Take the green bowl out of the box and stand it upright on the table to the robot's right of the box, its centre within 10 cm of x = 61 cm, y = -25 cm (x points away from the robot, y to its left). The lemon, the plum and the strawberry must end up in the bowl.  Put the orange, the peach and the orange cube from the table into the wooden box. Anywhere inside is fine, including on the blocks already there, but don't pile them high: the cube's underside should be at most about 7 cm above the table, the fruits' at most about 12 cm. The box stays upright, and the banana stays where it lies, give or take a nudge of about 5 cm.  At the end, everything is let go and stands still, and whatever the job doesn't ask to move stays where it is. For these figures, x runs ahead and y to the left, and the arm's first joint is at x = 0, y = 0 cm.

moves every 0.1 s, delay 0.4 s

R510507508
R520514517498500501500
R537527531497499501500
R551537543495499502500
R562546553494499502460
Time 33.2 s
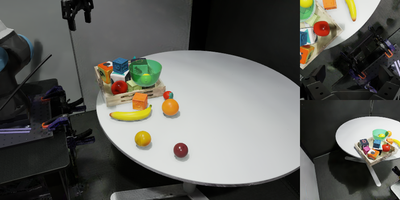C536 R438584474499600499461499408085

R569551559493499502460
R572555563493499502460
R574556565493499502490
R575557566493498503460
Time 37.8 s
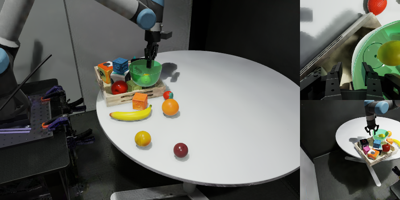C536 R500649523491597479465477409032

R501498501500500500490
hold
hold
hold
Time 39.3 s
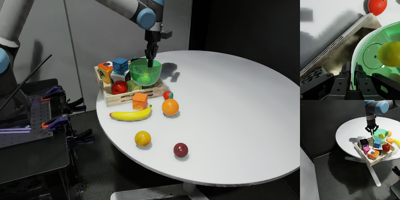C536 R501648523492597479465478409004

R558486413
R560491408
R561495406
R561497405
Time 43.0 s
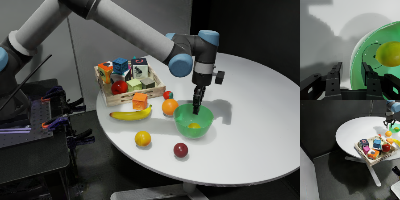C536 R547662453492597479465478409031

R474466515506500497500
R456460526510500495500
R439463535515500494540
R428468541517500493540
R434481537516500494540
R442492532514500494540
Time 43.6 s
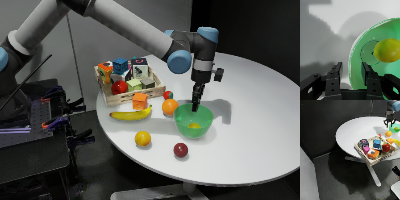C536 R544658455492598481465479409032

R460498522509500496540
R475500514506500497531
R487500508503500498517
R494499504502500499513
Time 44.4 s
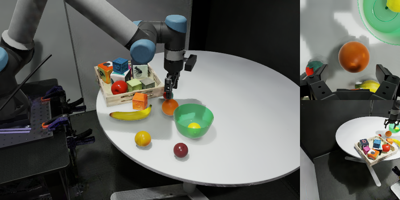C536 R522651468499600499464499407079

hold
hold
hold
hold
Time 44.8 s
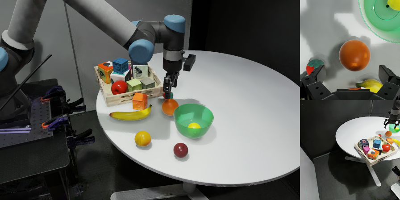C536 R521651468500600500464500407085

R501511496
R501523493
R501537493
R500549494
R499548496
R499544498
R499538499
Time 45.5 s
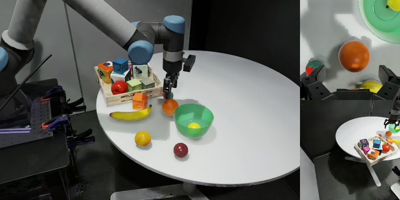C536 R522653467501600500464500407085

R499534500
R499526500
R498518500
R498512500
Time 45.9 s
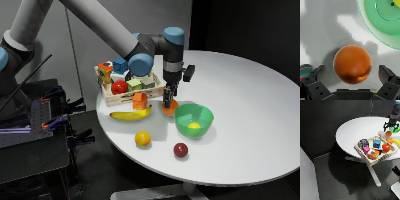C536 R522663466501600500464500407085

R498508500
R498506500
R498505500
R499504500
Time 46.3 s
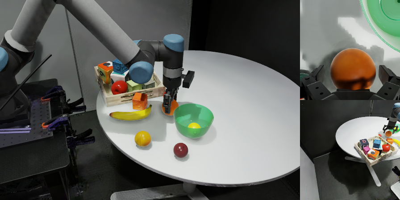C536 R522669466501600500464500407085

R499503500
hold
hold
hold
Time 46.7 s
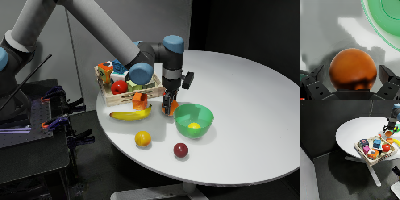C536 R522670466501600500464500407085

hold
hold
R501499500500500500460
R501498500500500500460
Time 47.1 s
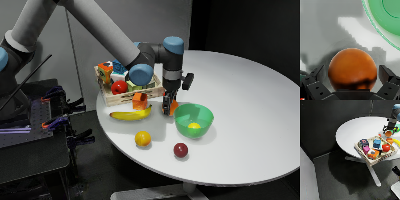C536 R521671466500600500464500407085

R501499500500500500460
hold
R500499500500500500460
R500499500500500500460
R500499500500500500460
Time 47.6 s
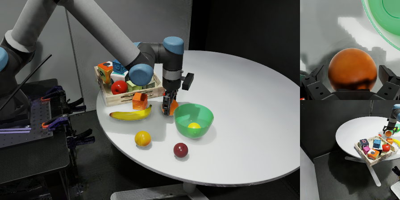C536 R521671466500600500464500407080

R500499500500500500460
R498486505500504500490
R495472509500507500490
R486459530500522500490
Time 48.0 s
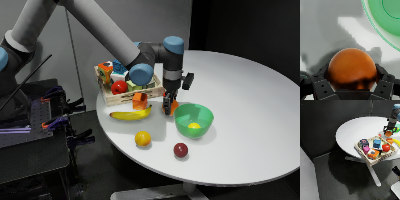C536 R522670466500600500464500407066

R476450549500535500490
R467450568500548500490
R461453580500557500490
R457459587500562500490
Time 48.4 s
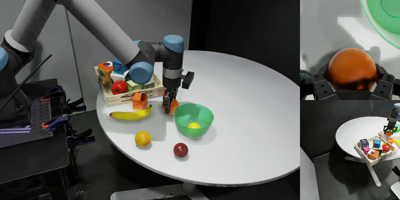C536 R521668467500600500461500408066

R455463590500565500490
R454467592501566500490
R453471593501567500490
R453485593501567500490
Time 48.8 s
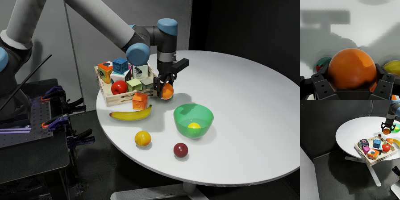C536 R515657481500600500432500427066

R453499592500567500490
R460528579500556500490
R466552565500546500490
R476560544500531500490
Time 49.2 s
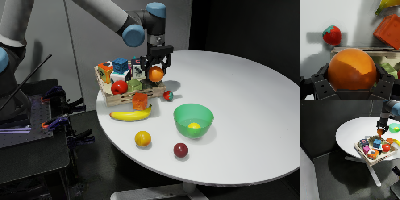C536 R505649503500600500404500473066

R484560527500519500490
R490549515500510500490
R494539508500505500490
R496527504
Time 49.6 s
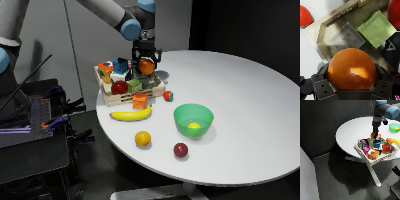C536 R496653522500600500402500521066

R497517502
R498510501
R498506501
R498504501
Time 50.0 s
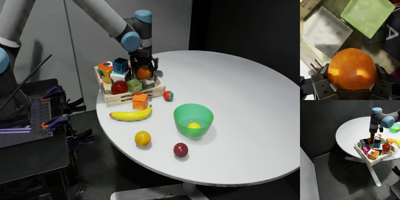C536 R493665527500600500406500533066

R498502501
R498501501
hold
hold
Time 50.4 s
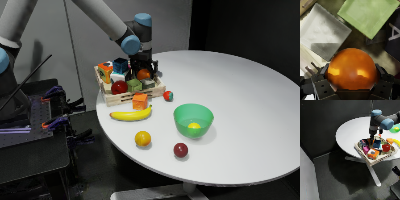C536 R493668527500600500406500534066

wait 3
R501499500500500500515
R501499500500500500515
R501499500500500500515
R501499500500500500515
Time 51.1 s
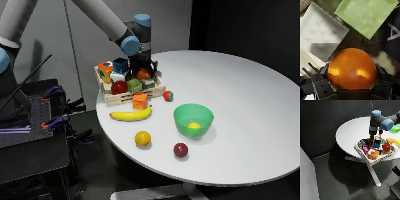C536 R492669527500600500406500534066

R501499500500500500515
hold
hold
hold
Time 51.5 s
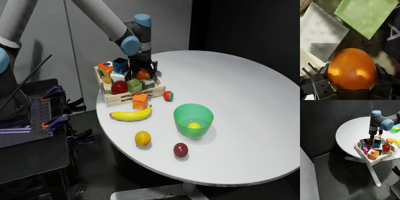C536 R492669527500600500406500534071

hold
hold
R500485500
R500471499
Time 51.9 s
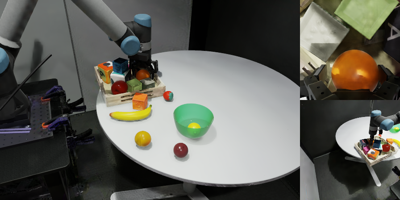C536 R492669527500600500406500534080

R500447492
R499427485500498500500
R498428461500496500500
R496434440500494500500
R494460419500492500491
R492484405500491500491
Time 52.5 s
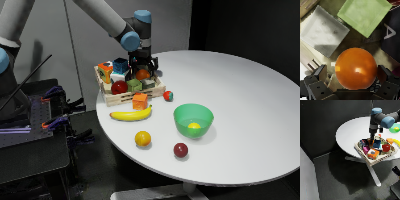C536 R492663527500600500406500534080

R491505399500490500491
R491518397500490500490
R492521410500491500500
R493520423500492500500
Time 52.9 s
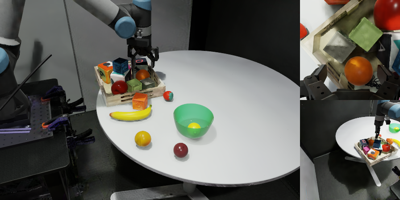C536 R492647515500600500404500529080

R494515447500495500500
R496510466500497500500
R497506481
R498503491
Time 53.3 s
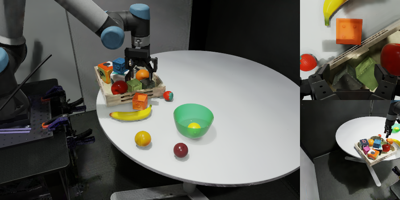C536 R490649491500600500402500522071

R498502495
R499501498
hold
hold
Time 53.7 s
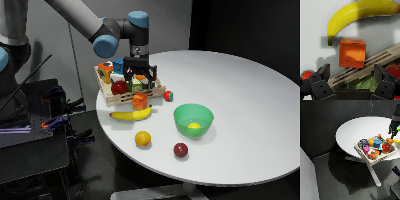C536 R489652481500600500402500518070

hold
hold
R500511498500504500500
R499522496500508500500
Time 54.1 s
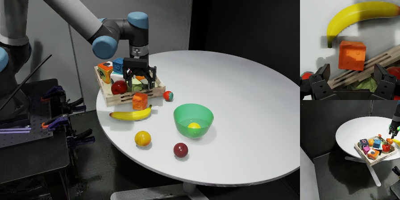C536 R489652480500600500402500518070

R499532496500508500500
R499539497500507500500
R499538498500504500500
R499535499
R499531500
R499529500
R499522500
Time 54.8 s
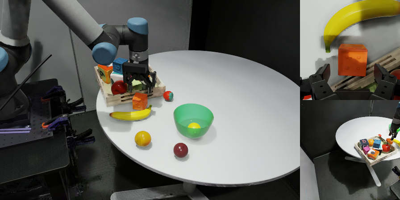C536 R489658479501600500403501524070

R499516500
R499510500
R499506500
R499504500
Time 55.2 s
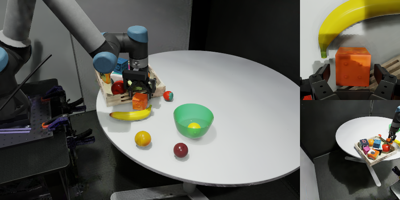C536 R489666479501600500403501525070

hold
hold
hold
hold
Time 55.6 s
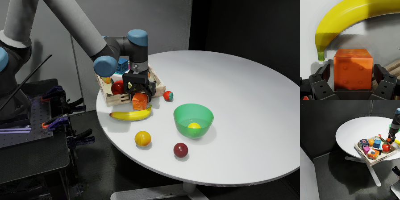C536 R489669479501600500403501525070

R500498500
R500498500
R500498500
R501498500
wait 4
R501499500500500500460
R501500500500500500460
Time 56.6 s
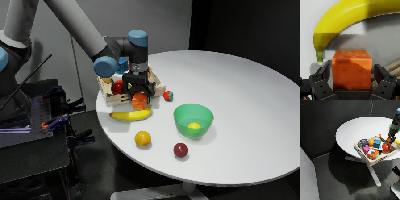C536 R489669479500600500403500525070

R500500500500500500460
R500500500
R500500500500500500460
R500500500500500500460
R500501500500500500460
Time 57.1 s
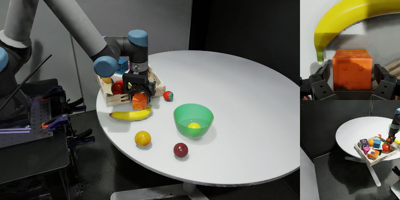C536 R489669479500600500403500525066

R500501500500500500460
R500487501500500500460
R500472501
R501448506500496500490
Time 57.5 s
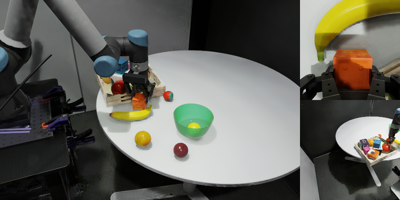C536 R489669479500600500403500525045

R503428511500492500490
R508424528500478500490
R512425544500466500490
R517447560500453500490
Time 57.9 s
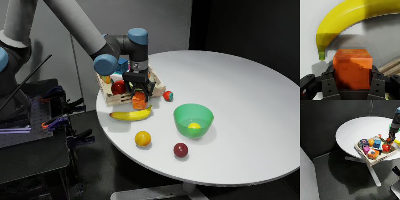C536 R489666479500600500403500525045

R520468571500445500490
R521492575500442500490
R521510577500441501490
R516524560500454501490
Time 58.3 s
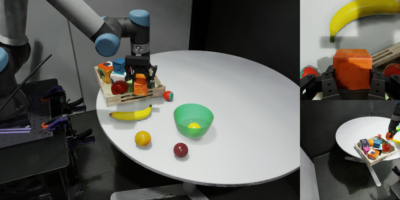C536 R491649484500600500401500510045

R510532543500467501490
R505532526500481501490
R502530514500490500490
R500522508500495500490
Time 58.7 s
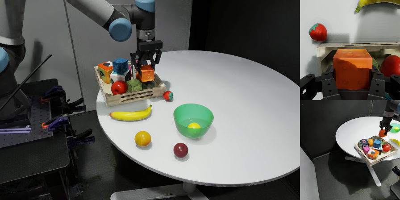C536 R497644501500600500406500465045

R500515505
R499510503
R498507502
R498506502
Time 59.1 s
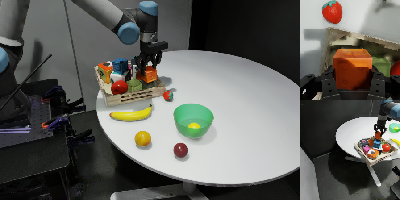C536 R499651508500600500416500446045

R497505502
R497504502
R498503501
R499502501
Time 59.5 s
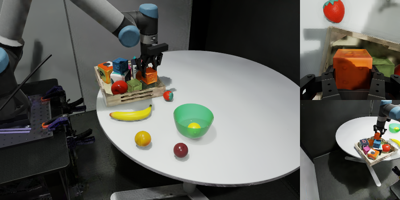C536 R499653509500600500416500445045

hold
hold
hold
hold
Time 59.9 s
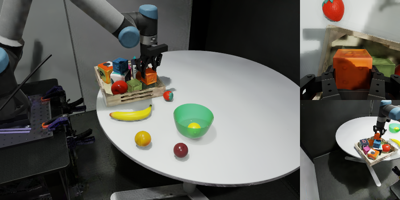C536 R499654509500600500417500445045

R500499500500500500530
R500499500500500500530
R500499500500500500530
R500499500500500500530
R500499500500500500529
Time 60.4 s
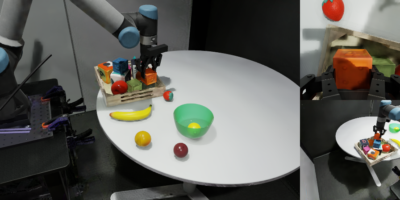C536 R499654509500600500417500445045

R500499500500500500515
hold
hold
hold
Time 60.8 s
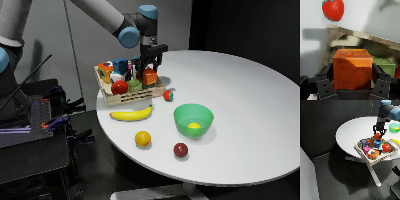C536 R498654509500600500417500445066

R501487499
R503476498
R518465487
R532457477
R550466464500500500495
R563477454500500499495
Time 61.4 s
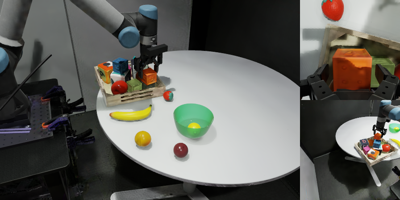C536 R498654509500600500417500445074

R563503454500500499495
R558527457
R543539467
R529545477
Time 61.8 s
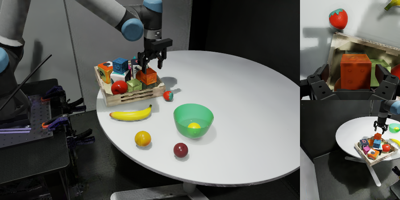C536 R504646505499600500417499444074

R517535486
R510524491
R506513495
R504507496
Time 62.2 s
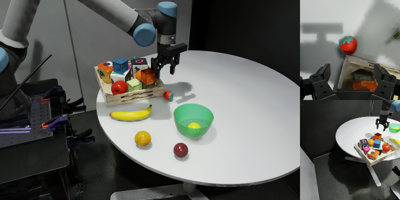C536 R517649496500600500417500444069

R503503497
R503502497
R503501498
R502500498
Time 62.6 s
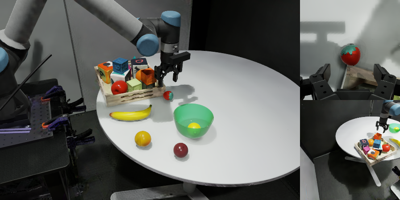C536 R520656493500600500417500444069

hold
hold
hold
hold
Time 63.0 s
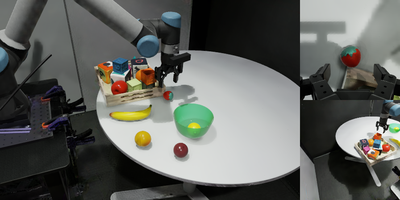C536 R521656493500600500417500444069

hold
R500512501
R500524502
R500538502
R499548502
R498547501
R498542501
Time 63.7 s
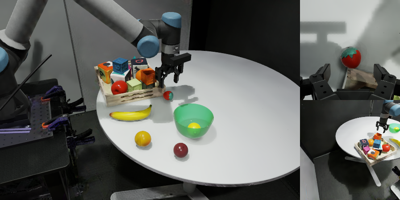C536 R521657492500600500417500444069

R497530501
R497520501
R497512501
R497507501
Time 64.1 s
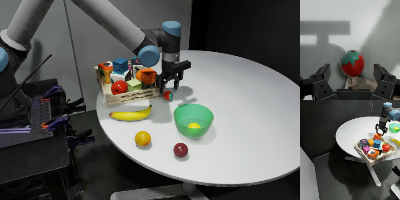C536 R522666492501600500417500444069

R497504501
R498503501
R498502501
hold
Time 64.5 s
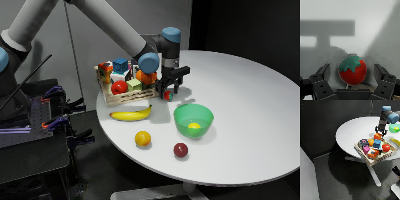C536 R522672492501600500417500444069

hold
hold
hold
hold
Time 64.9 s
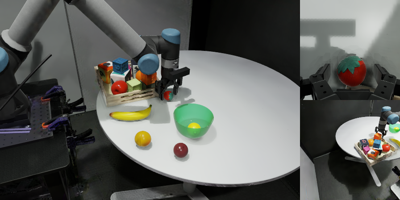C536 R521673492500600500417500444069

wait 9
R501499500500500501460
R501499500500500501460
R501499500500500500460
hold
R500500500500500500460
R500500500500500500460
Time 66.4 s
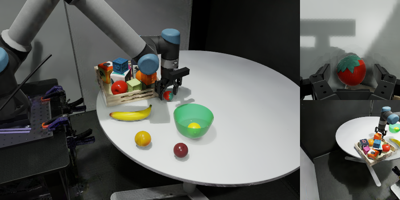C536 R521673493500600500417500444069

R500500500500500500460
R500500500500500500460
R500500500500500500460
R500488497
